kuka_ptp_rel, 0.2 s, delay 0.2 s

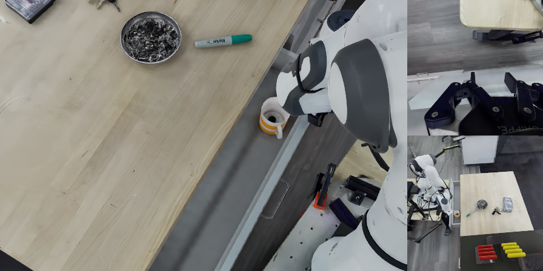R joints -10 12 -35 -157 6 162 -52, 232 -286 -47, -13 0 -99, -2 100 0, 60. Camera 157 287 1057, 23 -30 -93, -79 -61 0

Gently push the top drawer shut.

PTP_REL {A1 -6.02, A2 0.12, A3 7.51, A4 0.91, A5 10.40, A6 2.39, A7 -5.89}
GRIP(60.0)
